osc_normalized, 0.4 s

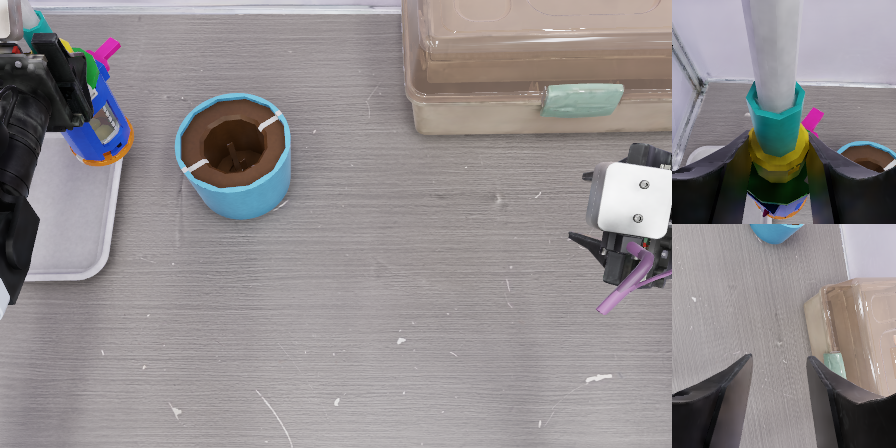R 260 -171 332, 44 75 -49, 85 -17 49, 45. L 452 328 283, 99 2 -12, 2 -100 0, 42. Camera 0 8 856, 42 4 -90, 2 -100 -4

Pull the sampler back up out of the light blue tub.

[0.000, 0.000, 0.000, 0.000, 0.000, 0.000, -0.02, -0.068, 0.435, -0.219, 0.003, -0.011, 0.268, 0.38]
